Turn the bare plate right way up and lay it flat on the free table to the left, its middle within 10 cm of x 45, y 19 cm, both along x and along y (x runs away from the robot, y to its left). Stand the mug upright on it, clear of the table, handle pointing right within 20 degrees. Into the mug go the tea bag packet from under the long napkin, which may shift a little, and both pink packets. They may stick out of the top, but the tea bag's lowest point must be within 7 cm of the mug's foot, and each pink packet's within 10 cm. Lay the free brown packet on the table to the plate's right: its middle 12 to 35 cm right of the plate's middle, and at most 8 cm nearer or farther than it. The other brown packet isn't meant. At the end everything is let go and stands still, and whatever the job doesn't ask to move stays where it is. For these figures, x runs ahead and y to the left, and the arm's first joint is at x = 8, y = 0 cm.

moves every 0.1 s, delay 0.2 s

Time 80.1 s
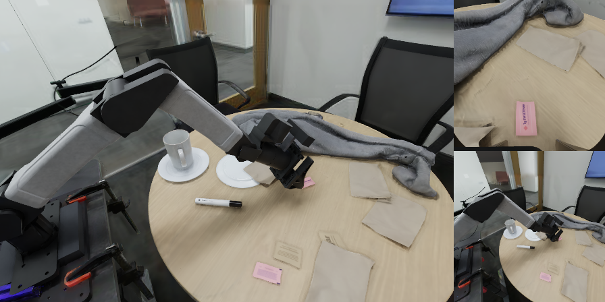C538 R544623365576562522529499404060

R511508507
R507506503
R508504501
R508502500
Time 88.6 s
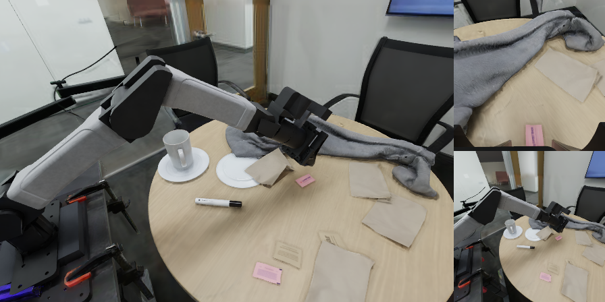C538 R552609372571562533542501409051

R497521496498499503500
R497518496499500503500
R498510497
R500501498
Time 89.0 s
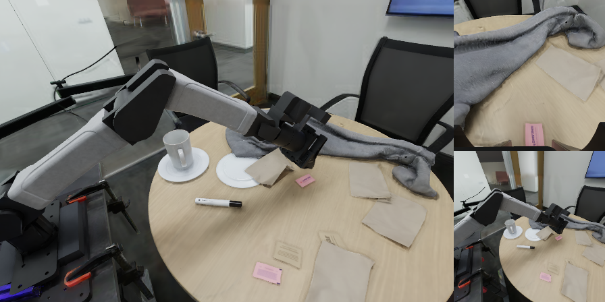C538 R551613372570563533543500410051

R501497500
R501496501
R501496501
R500497501
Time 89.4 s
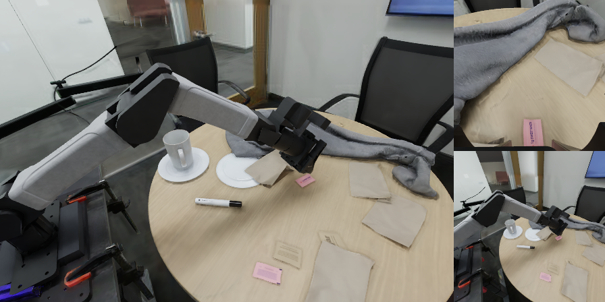C538 R551615371569564533543500410051

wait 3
R499502502500498498500
R498504503501496497500
R493513502500495498500
R488521500499495500500
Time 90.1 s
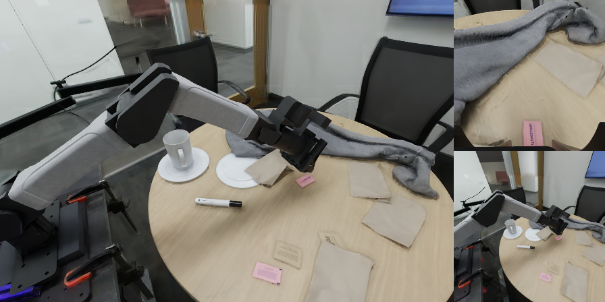C538 R552615372570563534543500410051

R490516499499496500500
R495508500
hold
hold
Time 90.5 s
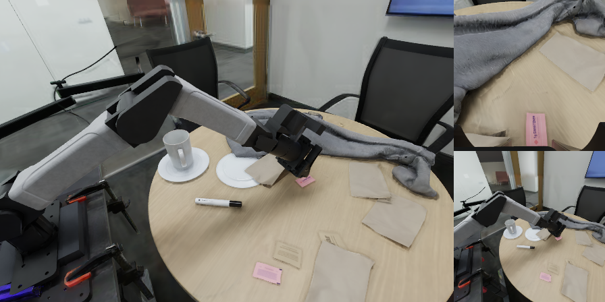C538 R549620372568565536546500411051

hold
R498502499
hold
R500498500
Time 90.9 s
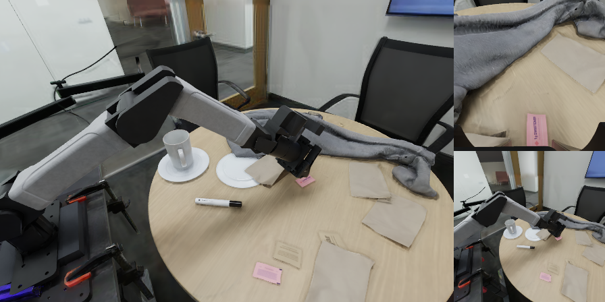C538 R549620372568563537547500412051

R502496500
R502496501
R501496500
R501496500
